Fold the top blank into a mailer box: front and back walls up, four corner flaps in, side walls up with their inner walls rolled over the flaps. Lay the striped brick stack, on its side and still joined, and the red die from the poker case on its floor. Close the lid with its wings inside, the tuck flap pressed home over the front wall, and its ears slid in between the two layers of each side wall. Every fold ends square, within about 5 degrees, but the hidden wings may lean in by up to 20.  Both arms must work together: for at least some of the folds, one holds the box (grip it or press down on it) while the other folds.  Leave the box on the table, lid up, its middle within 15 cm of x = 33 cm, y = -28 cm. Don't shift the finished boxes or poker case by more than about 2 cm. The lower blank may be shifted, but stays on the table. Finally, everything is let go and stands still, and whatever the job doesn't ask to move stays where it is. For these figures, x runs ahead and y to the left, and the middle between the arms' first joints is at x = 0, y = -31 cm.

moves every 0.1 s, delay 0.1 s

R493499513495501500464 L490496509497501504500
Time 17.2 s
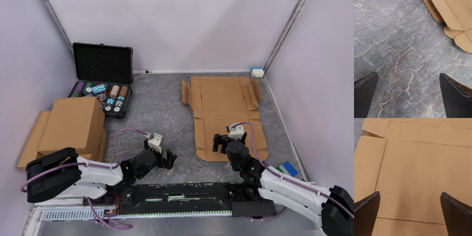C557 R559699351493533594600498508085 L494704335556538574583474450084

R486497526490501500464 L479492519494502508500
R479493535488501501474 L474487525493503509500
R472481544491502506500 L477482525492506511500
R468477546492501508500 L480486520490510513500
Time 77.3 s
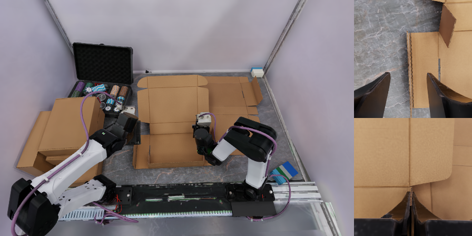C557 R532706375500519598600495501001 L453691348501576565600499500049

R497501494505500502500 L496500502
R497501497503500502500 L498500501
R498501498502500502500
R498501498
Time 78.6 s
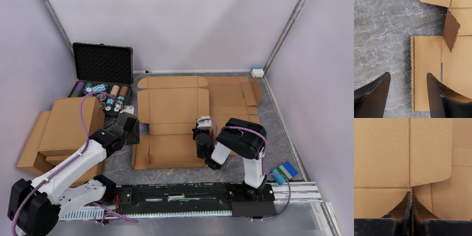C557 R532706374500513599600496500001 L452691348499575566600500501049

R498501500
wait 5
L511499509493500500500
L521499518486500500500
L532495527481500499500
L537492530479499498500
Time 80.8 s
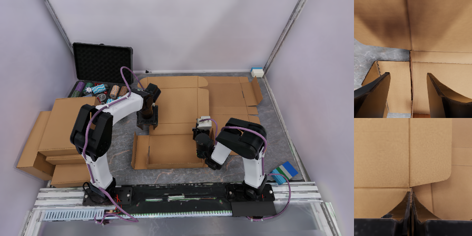C557 R532706374500513599600497500001 L468705368497597522600503503049

L502499496498500498485
L502499495498500498485
L501499495498500499485
L501500495498500499485
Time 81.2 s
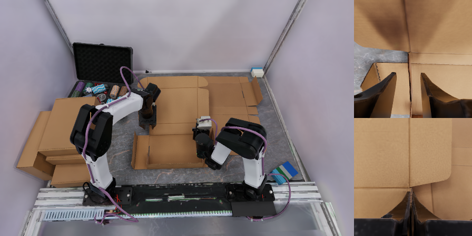C557 R532706374500513599600497500001 L469705368498597523600502503030

L500499496499500500485
L499499496499500500486
L499499497499500501489
L499499497500500500492
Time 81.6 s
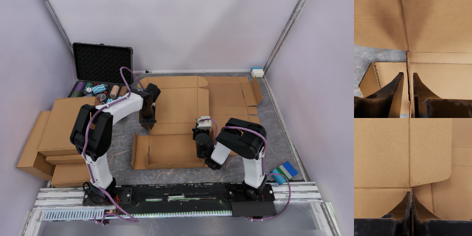C557 R532706374500513599600497500001 L469705368499598522600501502009

L499498498500500500494
L500498499
L500498499
L501498499
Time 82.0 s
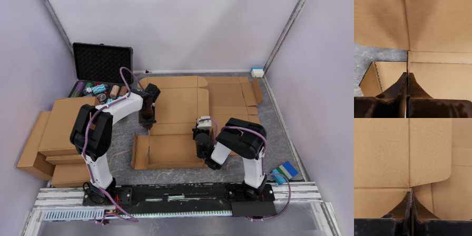C557 R532706374500513599600497500001 L469705367498598522600501503001

R500500500500499500526
R500500500500500500526
R501499500501500500521
R501498500
R502498501
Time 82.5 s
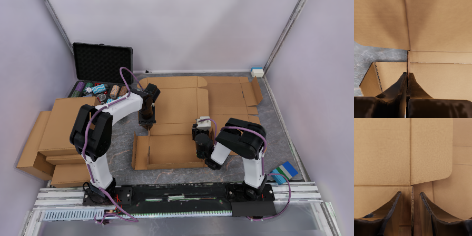C557 R532706373499514599600496501026 L468705367498598521600501504001

R502498501
R502498501
R502494486496499500500
R502490472491498499500
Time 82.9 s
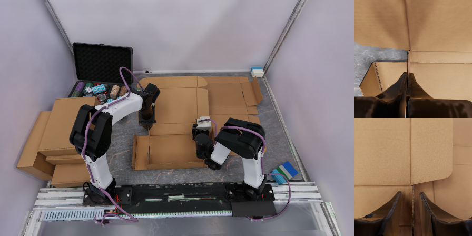C557 R531707373499514599600497501026 L468705367498598521600501504001

R503488465488497499500
R504483460487498500500
R508491458484500498500
R513502461484501495500
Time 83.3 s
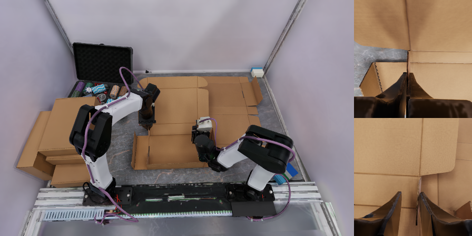C557 R529701366492520598600499508026 L468705367498598521600501503001

R509505463482501494500
R503503467481502494500
R487498470480501495492
R476494471481500497492
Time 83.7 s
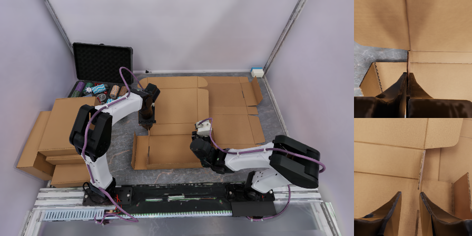C557 R528701354489537592599496513026 L468705367498598521600501503001

R481498477484501497486
R484505479483500496488
R485509480482500495490
R484512484480499497494
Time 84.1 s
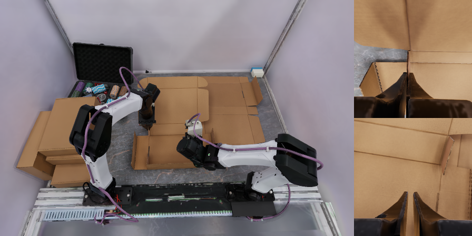C557 R518699346488554583598495517006 L468705367498598521600501503001

R484515486480498499500
R494528490480497499500
R499537493480497499500
R501530499485499500500
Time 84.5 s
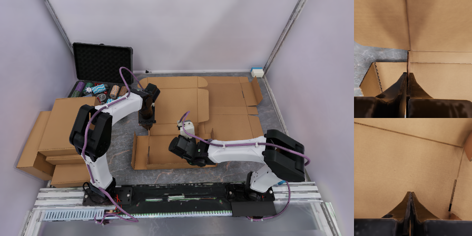C557 R513705341487568572597495523000 L468705367498598521600501503001

R499522501491499502500
R496513502497499503500
R496511501501500504500
R501514499502501502500
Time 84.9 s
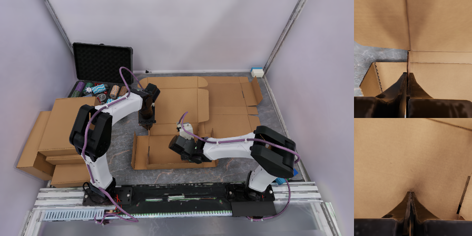C557 R514714339488579560597497524000 L468705367498598521600501503001

R503511499503501502500 L500500498506500500500
R505511499 L500500495513500500500
R507511498 L500500492519500500500
R508511497 L501500491521499501500
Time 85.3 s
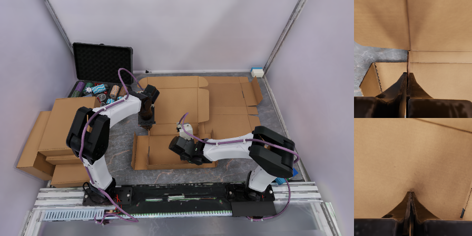C557 R512715340485576563597499524000 L468705366500596528600499502001

R508511497 L501501492521499502500
R509511497 L501502492521498502500
R509511497 L501503492521498502500
R509511497 L501504492522499501500
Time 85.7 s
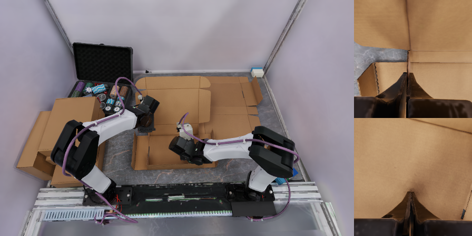C557 R512715340485576563597500524000 L468704363499587549600500502001

R509511497498501498500 L501504492521499501500
R509511497498501498500 L501505492522499501500
R509511496498501498500 L501505492521498501500
R509511496498501498500 L501506492522498501500
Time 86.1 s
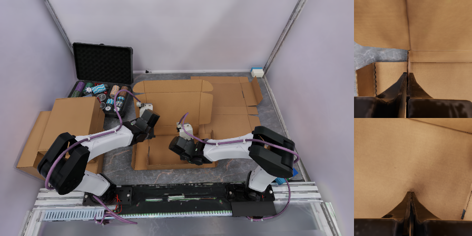C557 R512715340485576563597500524000 L468704361499574567600500502001

R508511496 L501506493522499501500
R509511497498501498500 L501507493521499501500
R509511496498501498500 L501506496515499501500
R509511497498501498500 L501506496515499501500
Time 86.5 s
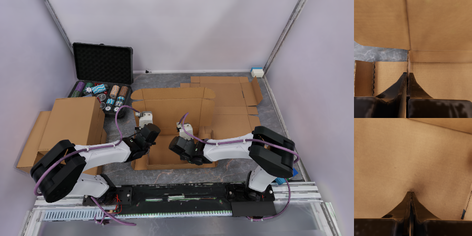C557 R512715340485576563597500524000 L468705358498559581600500503001

R509511496498501498500 L501506496516500502500
R509511496498501498500 L501506496514500502500
R509511496498501498500 L501507498509500502500
R509511496498501498500 L501507500504500502500
